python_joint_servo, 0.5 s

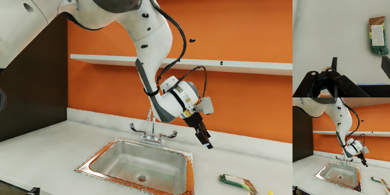R joints -33 35 -5 -102 -66 157 -66, 588 -477 250, 17 -63 -76, -98 -1 -21, 74. Camera -88 -352 521, 95 27 -14, 28 -96 7
arm.servo_j([-0.568, 0.617, -0.085, -1.776, -1.158, 2.742, -1.157])
arm.gripper.move(0.074)

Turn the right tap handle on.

arm.servo_j([-0.950, 0.624, 0.500, -1.778, -0.389, 2.741, -1.826])
arm.gripper.move(0.071)
